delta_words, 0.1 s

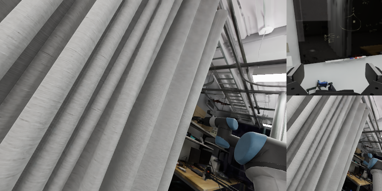R 416 -185 992, -43 11 90, 90 -1 43, 85. Camera 486, -9 -20 98, 91 -41 0

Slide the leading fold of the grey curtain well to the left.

R left 36 down 13 away 23 tipaway 5 ccw 3 tipleft 3
